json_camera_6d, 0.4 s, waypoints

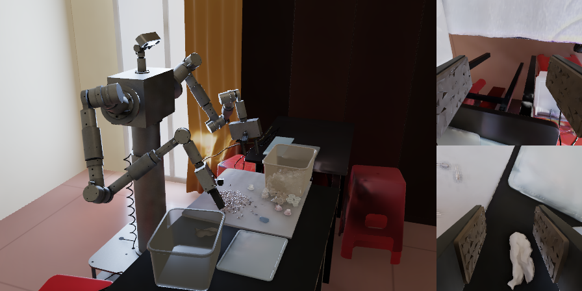R 9 221 1582, 47 88 9, 1 10 -99, 38. L 163 32 2085, 24 94 26, -91 12 39, 58. Camera 843, 0 -94 -34
{"right": {"position": [0.009, 0.221, 1.582], "rotation": [0.883, -0.467, -0.043, 0.006, 0.102, -0.995], "gripper": 0.038}, "left": {"position": [0.163, 0.032, 2.085], "rotation": [-0.339, 0.326, -0.883, -0.911, 0.123, 0.395], "gripper": 0.058}}

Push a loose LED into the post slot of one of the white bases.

{"right": {"position": [0.053, 0.215, 1.602], "rotation": [0.655, -0.362, 0.663, 0.658, -0.157, -0.736], "gripper": 0.036}, "left": {"position": [0.155, 0.064, 2.002], "rotation": [-0.829, 0.261, -0.494, -0.546, -0.188, 0.817], "gripper": 0.056}}
